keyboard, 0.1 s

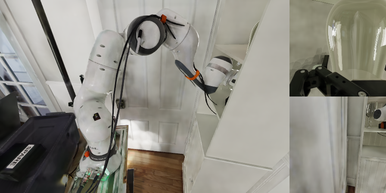R 543 265 351, 55 12 -83, 83 1 55, 88. Camera 355, -2 53 85, 100 4 0

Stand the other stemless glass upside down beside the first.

-
